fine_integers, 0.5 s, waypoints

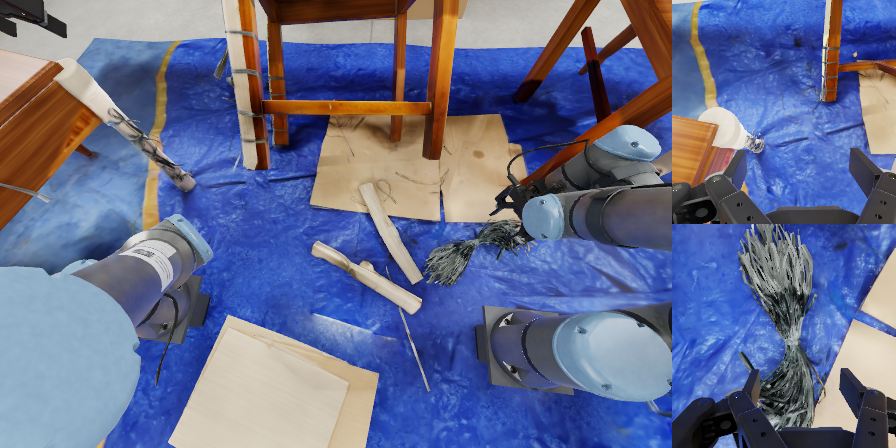R 301 -431 125, -13 23 -97, 87 49 0, 72. L 378 484 567, 48 -3 -88, -3 -100 2, 88. Camera -12 -47 812, 37 9 -92, 11 -99 -5
30066,-43103,12462,-14738,-25082,-1920,7179,37835,48364,56703,30178,-438,7688,8760

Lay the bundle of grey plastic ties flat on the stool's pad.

28353,-40412,1517,-14578,-25073,-1890,7160,37835,48364,56702,30178,-438,7688,8760
